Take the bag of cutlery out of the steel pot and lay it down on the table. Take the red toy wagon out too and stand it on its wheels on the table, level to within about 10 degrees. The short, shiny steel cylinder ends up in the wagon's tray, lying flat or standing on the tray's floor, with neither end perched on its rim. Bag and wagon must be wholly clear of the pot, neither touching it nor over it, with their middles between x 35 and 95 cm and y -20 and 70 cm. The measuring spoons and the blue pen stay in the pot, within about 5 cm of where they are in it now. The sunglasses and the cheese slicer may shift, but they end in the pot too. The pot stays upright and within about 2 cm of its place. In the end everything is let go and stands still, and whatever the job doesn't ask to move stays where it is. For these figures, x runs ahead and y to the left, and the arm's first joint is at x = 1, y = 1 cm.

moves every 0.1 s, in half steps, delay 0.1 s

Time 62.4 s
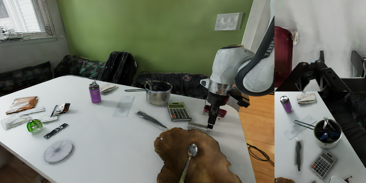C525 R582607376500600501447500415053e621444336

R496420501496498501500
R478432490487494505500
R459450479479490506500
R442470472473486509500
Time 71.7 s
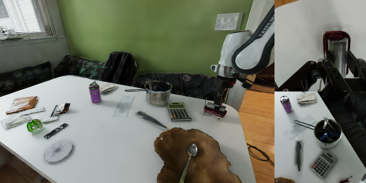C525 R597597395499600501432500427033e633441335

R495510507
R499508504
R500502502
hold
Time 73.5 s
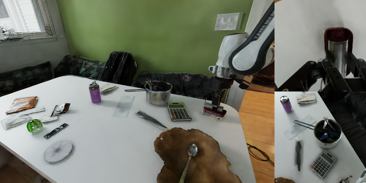C525 R597598396499600501432500427033e633442337

R503500495
R503500495
R501500496
hold
hold
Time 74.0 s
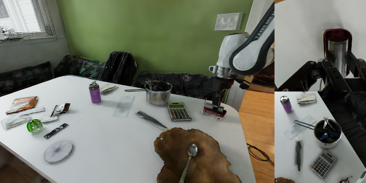C525 R597598396499600500432500427033e633442337

hold
hold
R500500500500502500514
R500500500500502500511
R500500500500500500511
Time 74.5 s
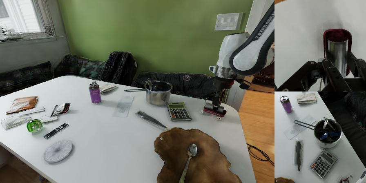C525 R597598396499600500431500427036e633442337

R500500500500500500505
hold
R500504498
R500504498
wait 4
R500484500
R500466500
R500436500500500500508
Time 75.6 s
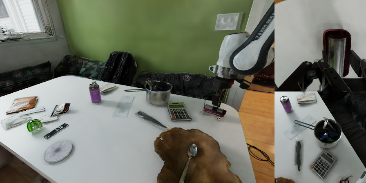C525 R597597396500600501431500427044e633440335

R500408500498500500508
R502390498498500500512
R506382497498498502505
R507392495500498502508
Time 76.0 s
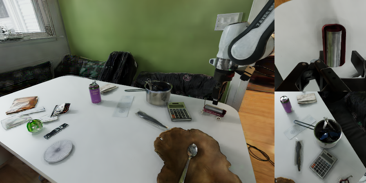C525 R596587397500600500430500428056e634437328

R509404492
R508438490
R508466490
R506486491
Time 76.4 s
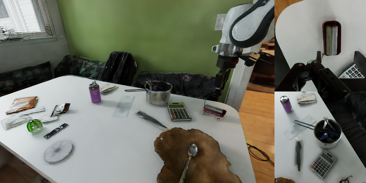C525 R596574397501600501430501428062e636432317

R505498493
R503500495
hold
hold
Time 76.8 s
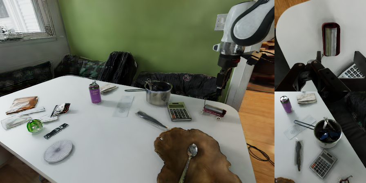C525 R597573396500600501431501428062e636431315

hold
hold
hold
hold
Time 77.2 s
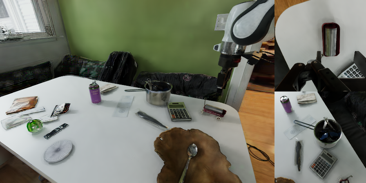C525 R597573396499600500431500428062e636431315

hold
hold
hold
hold
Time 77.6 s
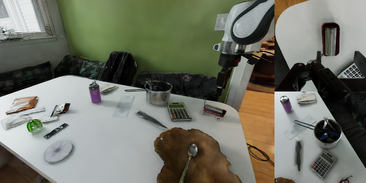C525 R597573396499600500431500427062e636431315

hold
hold
hold
hold
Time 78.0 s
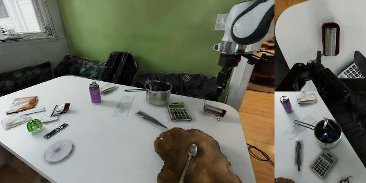C525 R597573396499600500431500427062e636431315

hold
hold
hold
hold
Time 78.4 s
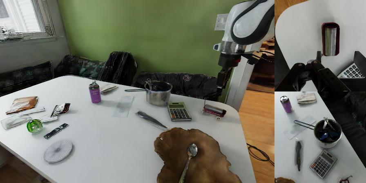C525 R597573396499600500431500427062e636431315

done
